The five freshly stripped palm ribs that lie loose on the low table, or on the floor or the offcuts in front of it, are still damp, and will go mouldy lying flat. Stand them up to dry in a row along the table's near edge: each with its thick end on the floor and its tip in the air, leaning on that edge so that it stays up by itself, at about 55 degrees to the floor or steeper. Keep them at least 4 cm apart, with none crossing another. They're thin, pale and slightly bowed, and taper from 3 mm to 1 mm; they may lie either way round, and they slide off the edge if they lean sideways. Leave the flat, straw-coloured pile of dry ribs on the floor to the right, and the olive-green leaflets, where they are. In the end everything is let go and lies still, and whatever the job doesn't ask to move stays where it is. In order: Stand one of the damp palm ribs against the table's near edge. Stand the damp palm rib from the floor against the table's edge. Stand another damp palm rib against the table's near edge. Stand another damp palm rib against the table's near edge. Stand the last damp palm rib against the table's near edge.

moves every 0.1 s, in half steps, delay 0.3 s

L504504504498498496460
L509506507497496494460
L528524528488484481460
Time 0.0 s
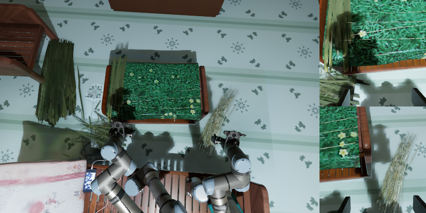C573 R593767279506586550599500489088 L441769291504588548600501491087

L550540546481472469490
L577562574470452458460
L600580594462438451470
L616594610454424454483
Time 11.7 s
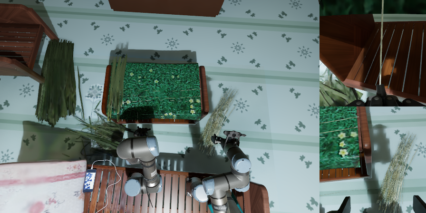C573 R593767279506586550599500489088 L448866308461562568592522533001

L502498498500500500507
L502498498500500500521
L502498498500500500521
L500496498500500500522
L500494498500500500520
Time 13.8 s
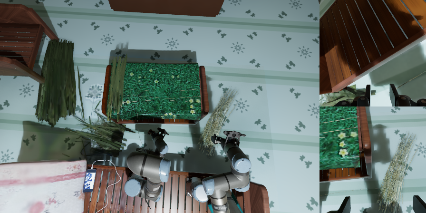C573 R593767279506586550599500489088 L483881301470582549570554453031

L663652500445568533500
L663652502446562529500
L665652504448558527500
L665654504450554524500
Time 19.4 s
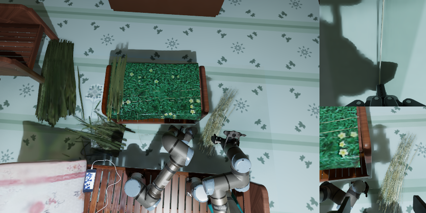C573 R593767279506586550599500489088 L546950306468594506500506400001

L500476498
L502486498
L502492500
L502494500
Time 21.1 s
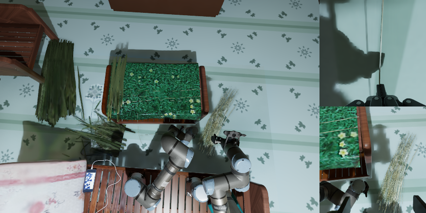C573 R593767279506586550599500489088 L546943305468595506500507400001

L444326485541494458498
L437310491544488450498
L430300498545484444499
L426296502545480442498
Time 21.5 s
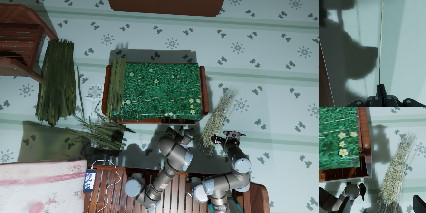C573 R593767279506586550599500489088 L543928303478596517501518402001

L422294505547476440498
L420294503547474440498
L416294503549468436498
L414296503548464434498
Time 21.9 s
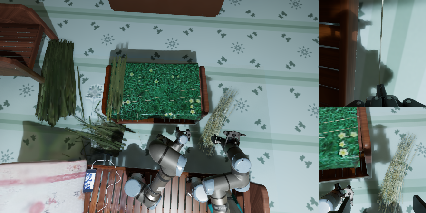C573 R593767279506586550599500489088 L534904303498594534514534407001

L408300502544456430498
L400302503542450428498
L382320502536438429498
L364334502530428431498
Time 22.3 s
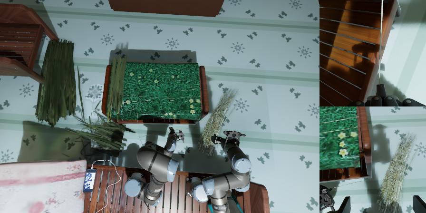C573 R593767279506586550599500489088 L525880304517583553537545419001

L344368505521418436499
L330396509511412439499
L327430519503412444499
L330454527499414446499
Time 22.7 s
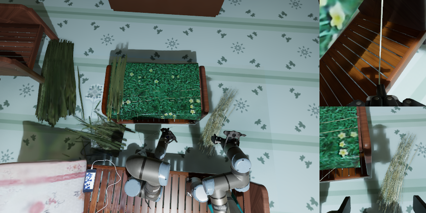C573 R593767279506586550599500489088 L510859304522568570569539439001

L346480533496424454499
L361500538496432458499
L393520537497448468499
L419534535498462476499
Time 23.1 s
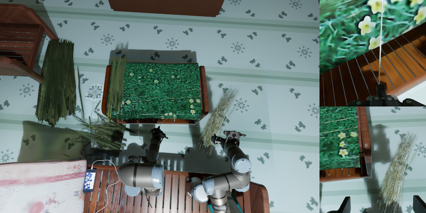C573 R593767279506586550599500489088 L490850307511563577593521470001

L446536527499476484499
L468534523499486490499
L481526516500492496499
L491518509
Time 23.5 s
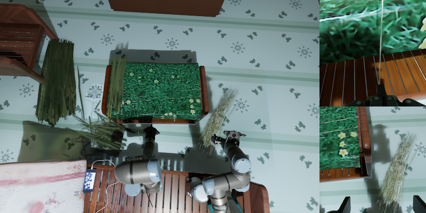C573 R593767279506586550599500489088 L477853311503563577599508490001

L495510506
L496506504
L498502502
hold
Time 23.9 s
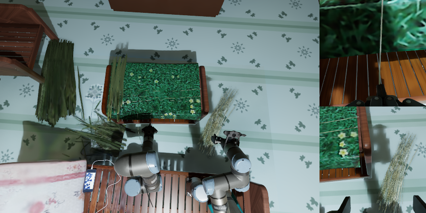C573 R593767279506586550599500489088 L475855312502564577600506493001

hold
hold
hold
L500500500500500500514
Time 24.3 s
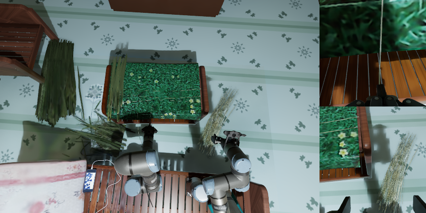C573 R593767279506586550599500489088 L475856313501563577600506493001

L500500500500500500507
L500500500500500500521
L500500498500500500521
L500498498500500500522
L500496498500500500520
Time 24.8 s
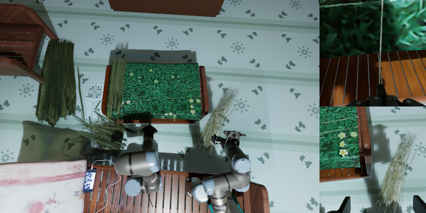C573 R593767279506586550599500489088 L475856313501563577600506493008

L499482494500500500515
L499468488500500500509
L498440482498502502500
L496416476499504506500
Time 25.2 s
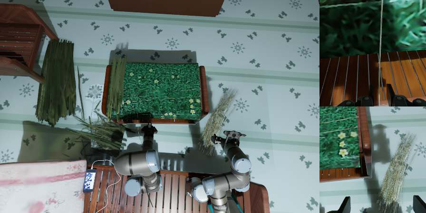C573 R593767279506586550599500489088 L475856313501563577600506493024

L492390481497518530500
L487372487494532553500
L482364504489550577500
L477360518484564596500
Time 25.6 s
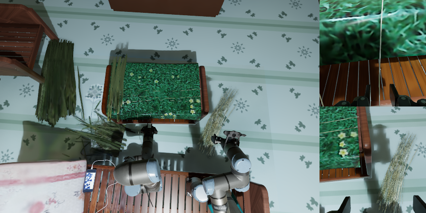C573 R593767279506586550599500489088 L475848311501564577599508492031

L475360534477576604500
L474360546469582607500
L475360560463588602500
L476358570456592594500
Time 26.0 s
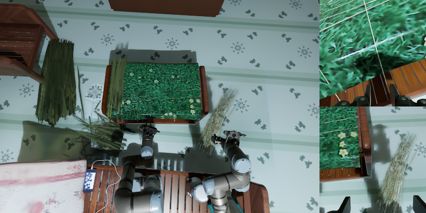C573 R593767279506586550599500489088 L473834312496566575591534474031

L479358586451594581500
L484356596446596567500
L492362615444592549500
L497370631443590535500
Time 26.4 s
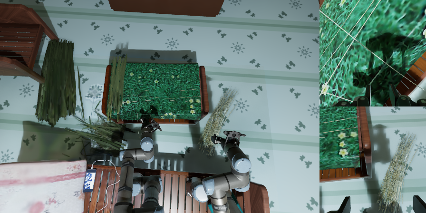C573 R593767279506586550599500489088 L470818319491574566554559441031

L503398650441576519500
L508426666440564507500
L515480673440536507500
L521528675439514513500
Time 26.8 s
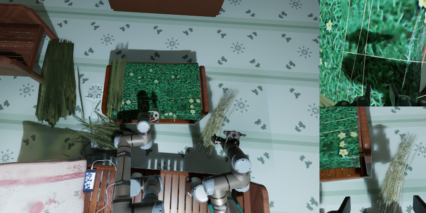C573 R593767279506586550599500489088 L468800335496588548508548412031

L540576639443490535500
L557608601447472559500
L568614540456472572500
L576606493465476579500
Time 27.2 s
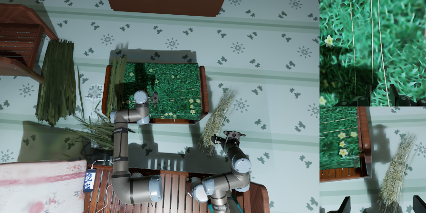C573 R593767279506586550599500489088 L470797356497597524493524403031

L564588472474484567500
L551574465483492554500
L534552473489496535500
L521536482494498521500
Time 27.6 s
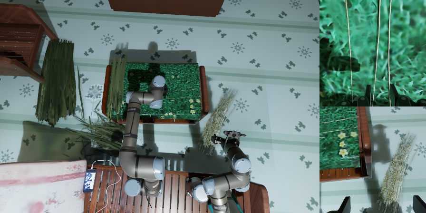C573 R593767279506586550599500489088 L478811360467594504501504400031

L511522489497500510500
L505514494
L502510496
L502506498
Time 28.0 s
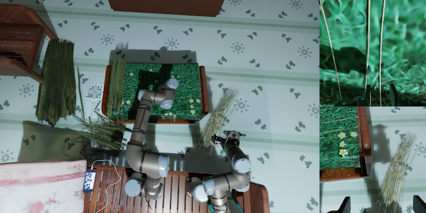C573 R593767279506586550599500489088 L482817357455589500502501400031

L500504500
hold
hold
hold
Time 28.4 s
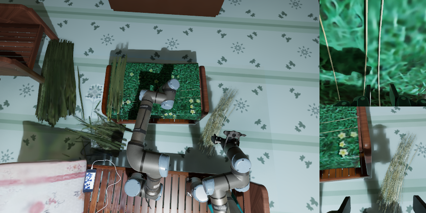C573 R593767279506586550599500489088 L482818357454589499502500400031

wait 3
L500508500500498502488
L500518500500498502488
L500532500500498502484
L500544500500498500484
L500546500500500500488
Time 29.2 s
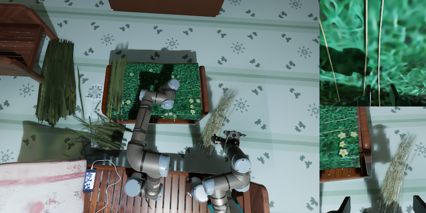C573 R593767279506586550599500489088 L482818357453589499502500400031

L500544500500500500493
L500538500500500500495
L500530500
L500522500
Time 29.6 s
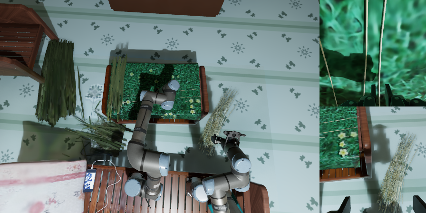C573 R593767279506586550599500489088 L482823357453588499503500400015

L500516500
L500510500
L500506500
L500504500500500500488
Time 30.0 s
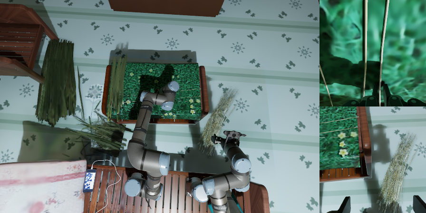C573 R593767279506586550599500489088 L482827357453588499503500400011

L500504498500500500488
L502504498500500500488
hold
L502498498498500500495
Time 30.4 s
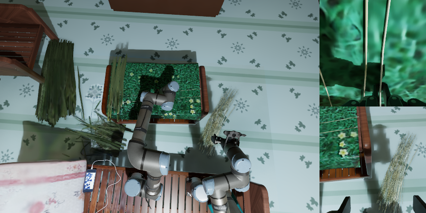C573 R593767279506586550599500489088 L482827357453588499503500400011

hold
hold
hold
hold
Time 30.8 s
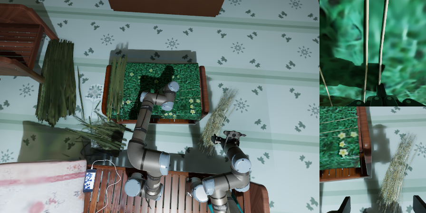C573 R593767279506586550599500489088 L482827357453588499503500400001

hold
hold
hold
L500492500
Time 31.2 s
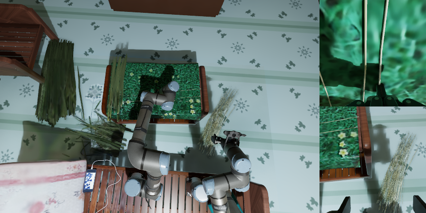C573 R593767279506586550599500489088 L482827357453588498503500400001

L500484500
L500470500
L500458500
L500454500
L500454500
L498466500
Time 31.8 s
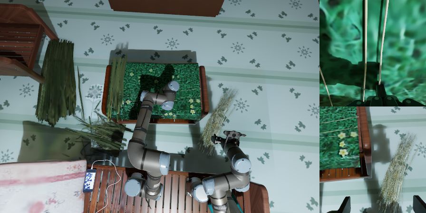C573 R593767279506586550599500489088 L482826357453588498503499400001

L498476500
L498484500
L498490500
L498494500
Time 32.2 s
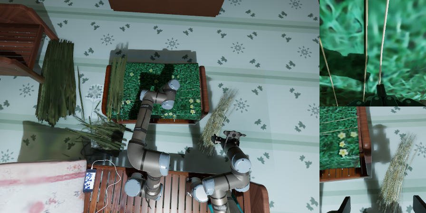C573 R593767279506586550599500489088 L482821357453588498503499400001

L500496500
L500498500
hold
hold
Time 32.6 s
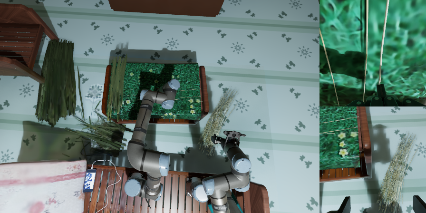C573 R593767279506586550599500489088 L482820357453588498503499400001

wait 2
L500494500
L502486500502500500499
L512450499512502499499
L522416500522504500499
L538370493540508501499
L551336486554510503499
L557314467569510508499
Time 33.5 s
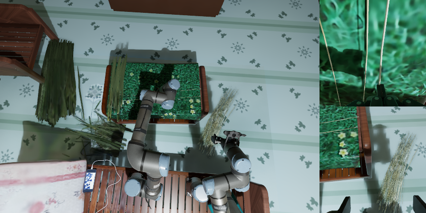C573 R593767279506586550599500489088 L483816357453588501502502400001

L558300449579508511499
L553308417589500512499
L545318390597492512499
L538374358604478497499
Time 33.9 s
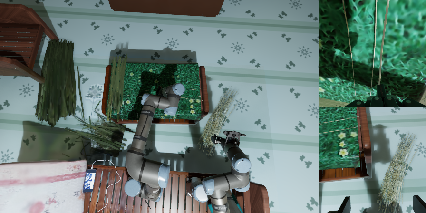C573 R593767279506586550599500489088 L488799356452585520498522402001

L534428336607466483499
L530510335599458461499
L526578341590452444499
L522634360574452431499
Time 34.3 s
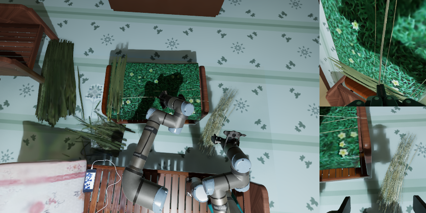C573 R593767279506586550599500489088 L495777342447567553501562422001

L517670376564454422499
L513692393553456419499
L512706403545458418499
L511714413539458418499
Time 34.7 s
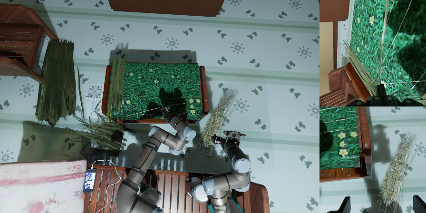C573 R593767279506586550599500489088 L498786324450557565531582452001

L509718419537458419499
L508722425535458421499
L506722427534456423499
L504720427532456423499
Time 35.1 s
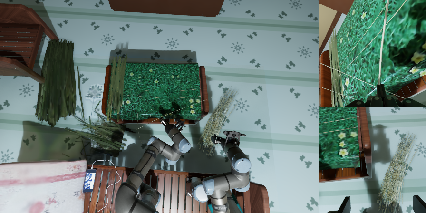C573 R593767279506586550599500489088 L499811313458560568564573476001

L500720428530454425499
L496718434522456430499
L495716440514460433499
L496708452505466441499
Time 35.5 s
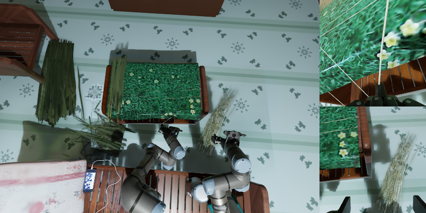C573 R593767279506586550599500489088 L500837305465562570587549499001

L495700464498472448499
L496680476492478458499
L499662488489484467499
L500636496490490477499
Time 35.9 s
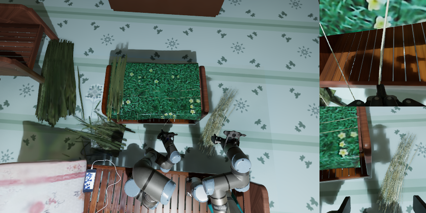C573 R593767279506586550599500489088 L500863298472567569596524516001

L500614502493492485499
L501586506495496490499
L499564506497498494499
L498542504
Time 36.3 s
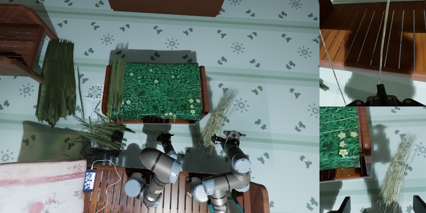C573 R593767279506586550599500489088 L500882297477573565597512522001

L498528502
L500516502
L500510500
L500506500
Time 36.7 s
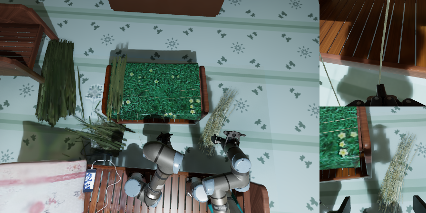C573 R593767279506586550599500489088 L500888298478574564597510523001

L500506500
L500504500
hold
hold
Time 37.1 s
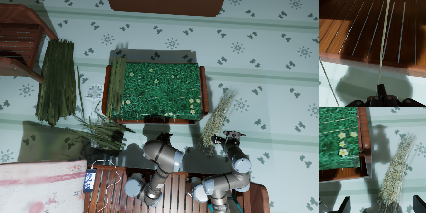C573 R593767279506586550599500489088 L500889298478574564597510522001

hold
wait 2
L500500500500500500514
L500500498500500500507
L500500498500500500521
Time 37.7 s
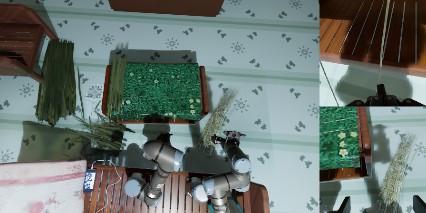C573 R593767279506586550599500489088 L500890298478574564597510522001

L500500498500500500521
L500496498500500500522
L500494498500500500520
L499478492500500500515
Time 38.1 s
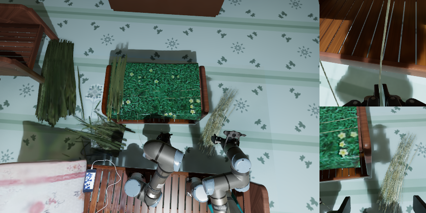C573 R593767279506586550599500489088 L500890298478574564597510522011

L499462488500500500509
L500430482500498498500
L500402476500496496500
L499368486501484490500
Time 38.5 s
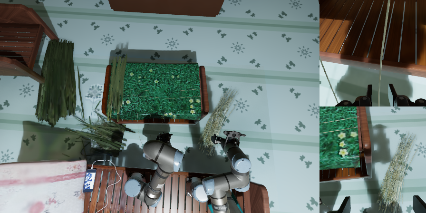C573 R593767279506586550599500489088 L499889298478574564597510522030

L498342498503474484500
L493326517504460476500
L491316531503452468500
L486310545505442463500
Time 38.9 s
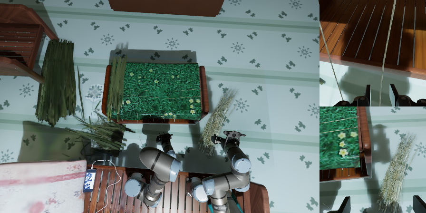C573 R593767279506586550599500489088 L499876296477575563596507526031

L483308554505436459500
L479306562502430456500
L478306568502424454500
L476306576500418450500
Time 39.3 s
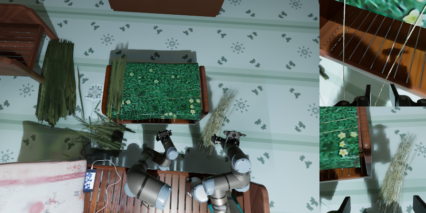C573 R593767279506586550599500489088 L499855300475577559589494545031

L477306582500414448500
L480308592497412446500
L481310600495410444500
L486318614491414445500
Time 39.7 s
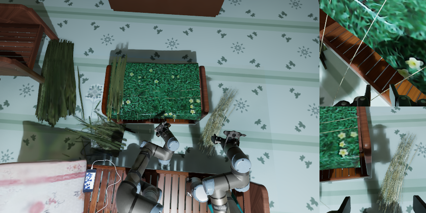C573 R593767279506586550599500489088 L497835308473581552571480568031

L491326625487420447500
L498350645483426447500
L504372662481432447500
L505422680475444446500
